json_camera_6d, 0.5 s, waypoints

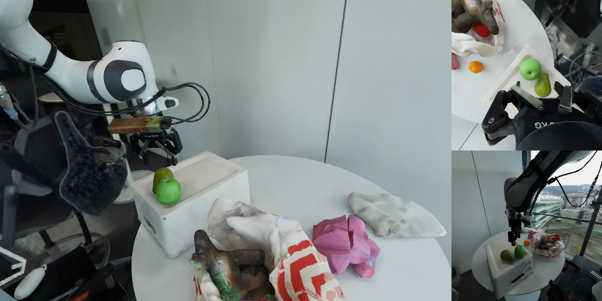R -201 46 689, 10 90 43, -98 3 18, 88. Camera 596, -8 -90 -43
{"arm": {"position": [-0.201, 0.046, 0.689], "rotation": [-0.147, 0.439, -0.887, -0.984, 0.030, 0.178], "gripper": 0.088}}

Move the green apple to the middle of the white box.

{"arm": {"position": [-0.195, 0.051, 0.669], "rotation": [-0.109, 0.439, -0.892, -0.991, 0.020, 0.131], "gripper": 0.088}}
